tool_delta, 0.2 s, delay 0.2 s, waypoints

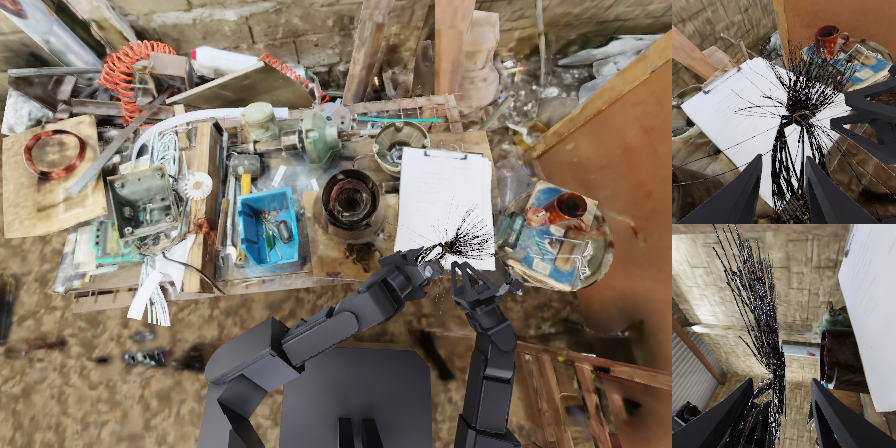R 277 680 77, -44 -18 88, -8 98 16, 44. L 190 656 96, 70 46 55, 53 18 -83, 34. Camera 885, 0 97 25, 100 0 0

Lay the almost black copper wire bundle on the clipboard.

R502500499499501498501 L500502504500500499466
